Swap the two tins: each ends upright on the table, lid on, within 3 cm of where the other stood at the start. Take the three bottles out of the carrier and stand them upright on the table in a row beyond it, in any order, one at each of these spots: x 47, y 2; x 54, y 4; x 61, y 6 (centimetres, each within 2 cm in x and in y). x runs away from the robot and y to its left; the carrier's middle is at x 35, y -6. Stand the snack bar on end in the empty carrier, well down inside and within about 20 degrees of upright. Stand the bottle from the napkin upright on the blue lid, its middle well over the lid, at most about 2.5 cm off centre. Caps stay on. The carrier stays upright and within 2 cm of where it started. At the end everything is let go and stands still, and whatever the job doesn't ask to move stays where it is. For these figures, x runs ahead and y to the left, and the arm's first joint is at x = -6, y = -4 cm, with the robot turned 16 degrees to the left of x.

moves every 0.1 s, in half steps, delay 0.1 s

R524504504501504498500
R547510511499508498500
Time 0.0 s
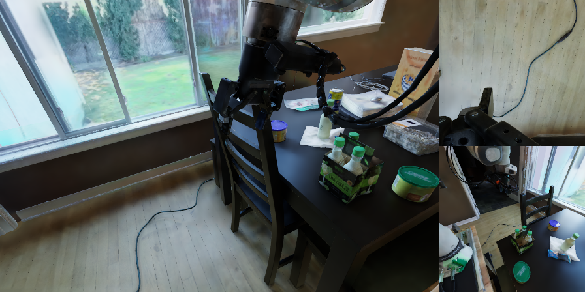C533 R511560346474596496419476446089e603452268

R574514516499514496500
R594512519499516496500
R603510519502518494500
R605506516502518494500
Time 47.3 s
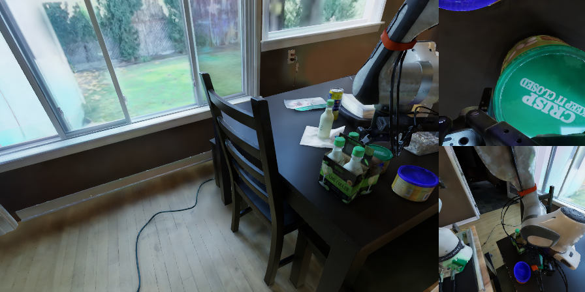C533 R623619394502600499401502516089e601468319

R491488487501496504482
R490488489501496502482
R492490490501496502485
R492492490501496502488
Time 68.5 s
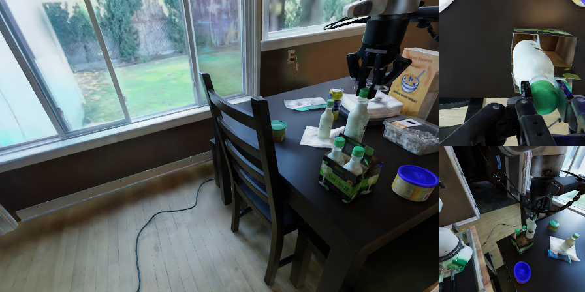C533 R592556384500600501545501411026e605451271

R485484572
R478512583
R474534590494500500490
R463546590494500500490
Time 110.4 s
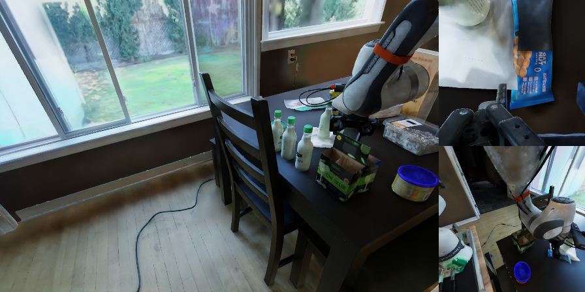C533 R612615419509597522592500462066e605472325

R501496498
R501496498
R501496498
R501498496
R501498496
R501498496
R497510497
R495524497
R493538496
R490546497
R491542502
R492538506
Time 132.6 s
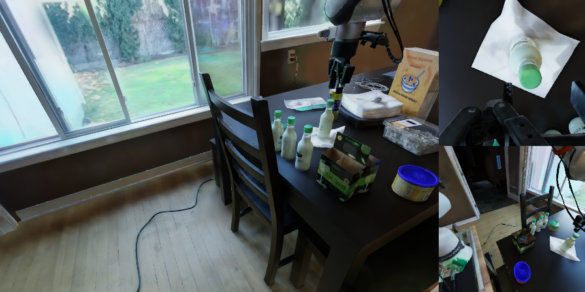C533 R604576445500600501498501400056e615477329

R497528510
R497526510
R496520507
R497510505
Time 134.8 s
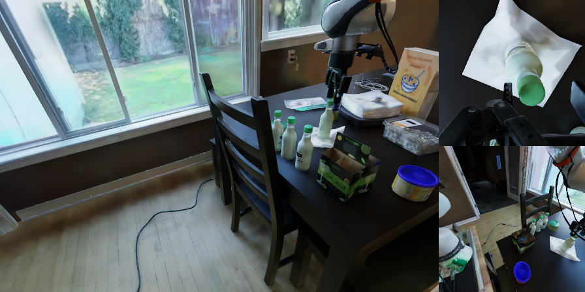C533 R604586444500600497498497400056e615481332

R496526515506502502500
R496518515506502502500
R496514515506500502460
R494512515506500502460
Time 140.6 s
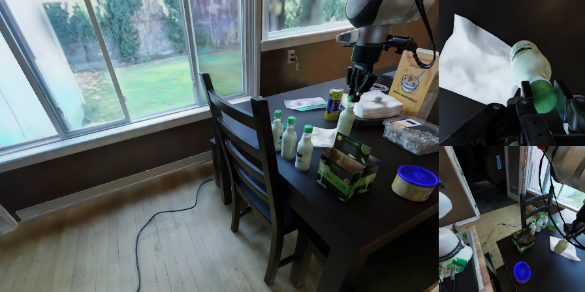C533 R613577422498600499498499400026e614464312

R534468389
R534468391
R533468393
R535468393
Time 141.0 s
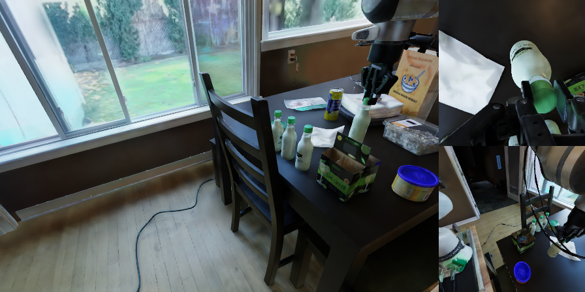C533 R617574408498600498498498400026e611458301

R534468395
R534468395
R536468396
R536468398
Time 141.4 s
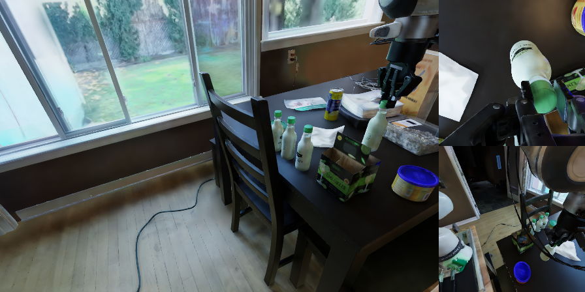C533 R621572395498600498498498400026e606454290

R538468398
R536466398
R536466398
R534466397e459498392
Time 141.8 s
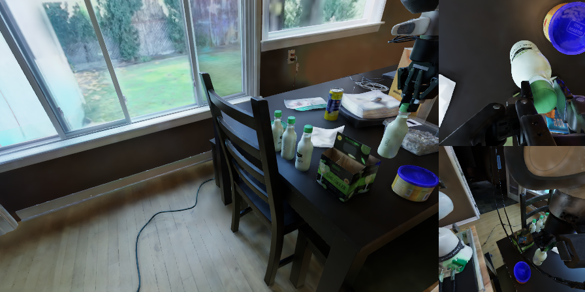C533 R626569382499600499498499400026e601452278

R531468399e463502393
R519472420
R510484430
R506494439
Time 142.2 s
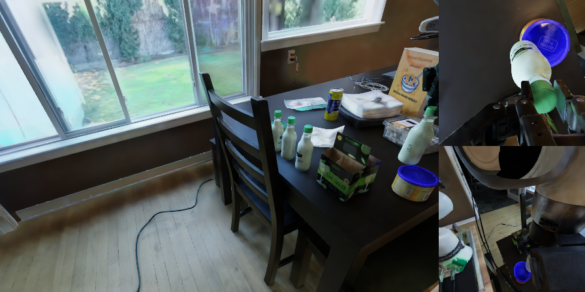C533 R632567371500600500497500400026e597452269

R505500443
R501498457
R499502473
R495506486
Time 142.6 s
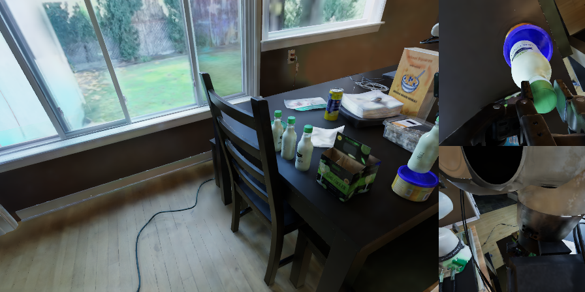C533 R633569365500600498497498400026e595452265

R495510495
R497512497
R496512499
R495512503
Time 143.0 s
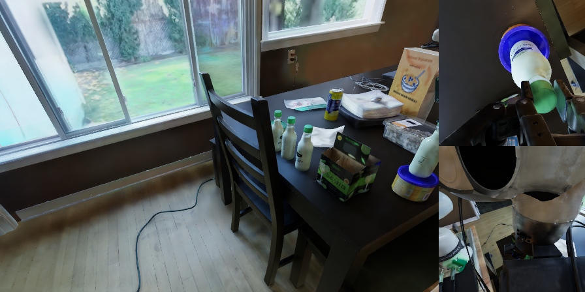C533 R633571363500600499497499400026e595452264

R495514505
R495510505
R497506505
R495504503
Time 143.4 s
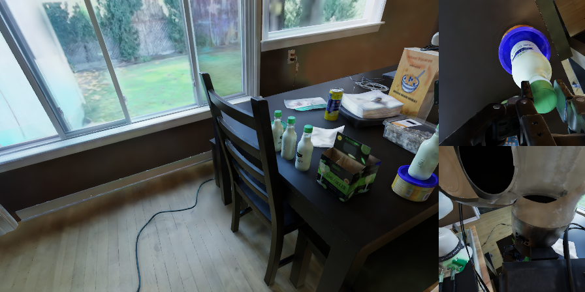C533 R633573363501600499497499400026e595452265

R495504503
R495504503
R495504503
R495504503
R495504503
R498504501
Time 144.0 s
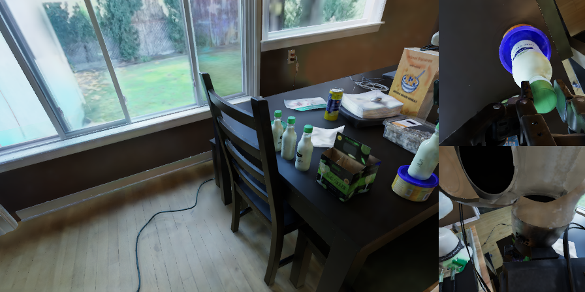C533 R633573364500600499498499400026e595452265

R498504501
R498504501
R498504501
R498504501
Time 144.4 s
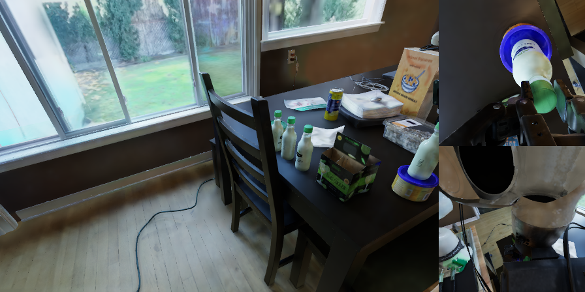C533 R633573364500600500498500400026e596452265

R500504500
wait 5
R500504500500500500531
R500504500500500500531
R500504500500500500529
R501498498500502500520
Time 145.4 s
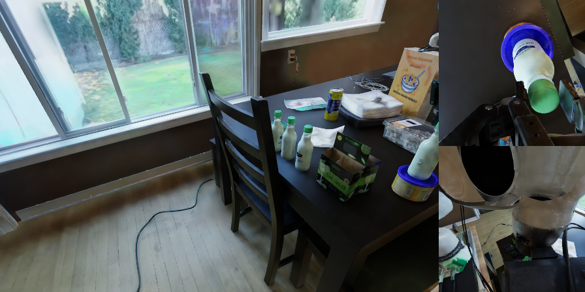C533 R632575364500600500499500400045e596452265

R502490499500502500511
R502488499
R504486499
R504488499
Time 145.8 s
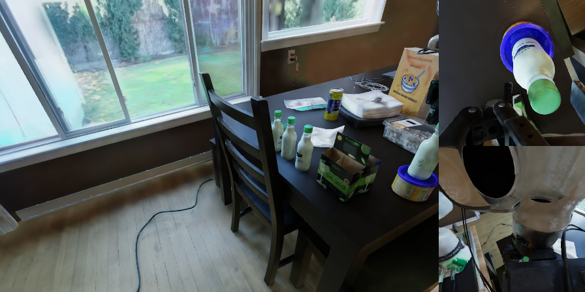C533 R632575364500600500498500400056e596452266

R503488497
R501492496
R502496494
R500498494
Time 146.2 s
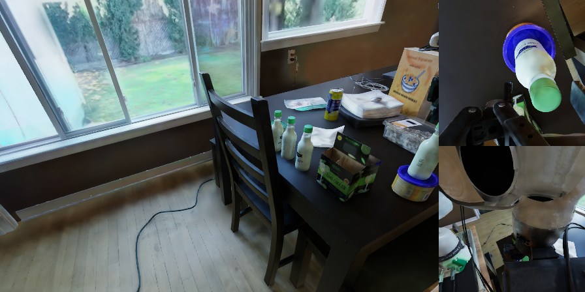C533 R632573364500600501498501400056e596452265

R501500496
R501472496498500499511
R502444499500500500511
R488428515500500500520
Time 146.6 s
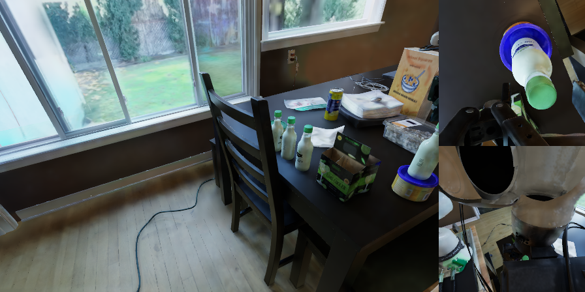C533 R632571364499600499498499400067e595452263

R476422529502500499512
R468444533501500498521
R467468530501500498512
R468488527498500499510
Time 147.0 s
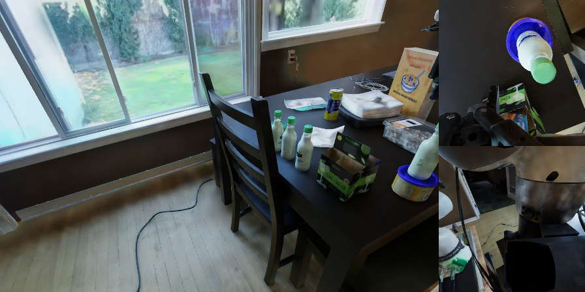C533 R630561367500600500499500400086e593453260

R473498522
R476500520
R477502523
R477502525
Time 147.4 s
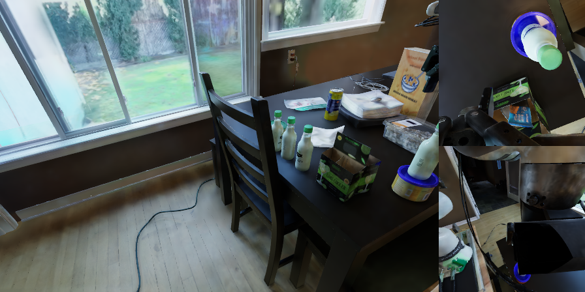C533 R628559369500600500499500400089e593453261

R480504521
R483506518
R486508515
R488510513
